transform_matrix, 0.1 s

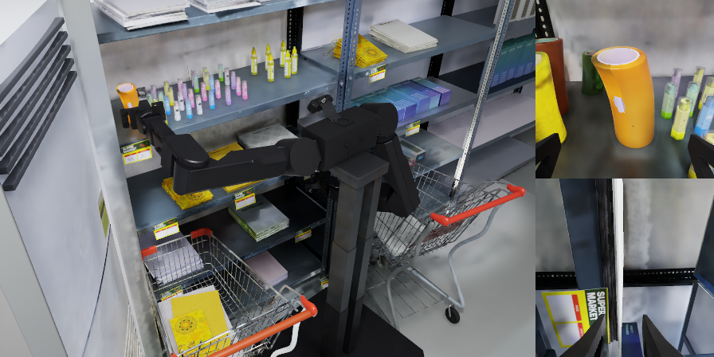R 341 -238 20, 99 -11 7, -7 0 100, 29. L 513 468 494, 98 -20 -7, -20 -98 -1, 98. Camera -904 1084 1214, 63 -53 -56, -65 -76 0
right matrix: 0.115 -0.067 0.991 0.341 0.993 0.004 -0.115 -0.238 0.004 0.998 0.067 0.020; gripper: 0.029
left matrix: 0.064 -0.196 0.978 0.513 -0.018 -0.981 -0.196 0.468 0.998 -0.005 -0.067 0.494; gripper: 0.098

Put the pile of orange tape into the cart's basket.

right matrix: 0.114 -0.071 0.991 0.338 0.993 0.006 -0.114 -0.239 0.002 0.997 0.071 0.019; gripper: 0.030
left matrix: 0.070 -0.195 0.978 0.516 -0.020 -0.981 -0.194 0.469 0.997 -0.006 -0.072 0.494; gripper: 0.100
